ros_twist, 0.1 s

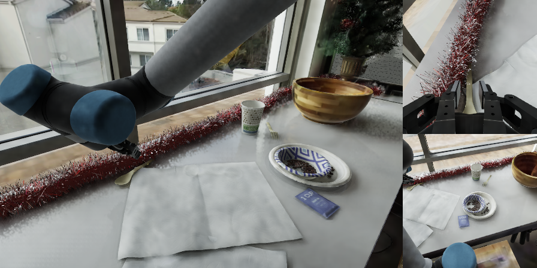R 647 197 78, 23 -63 -74, -96 -29 -5, 26. Camera 157 420 390, 64 -63 -45, -69 -72 3

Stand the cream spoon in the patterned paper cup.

twist: {linear: {x: 0.000, y: 0.000, z: 0.000}, angular: {x: 0.03, y: 0.02, z: -0.03}}
gripper: {position: 0.026}
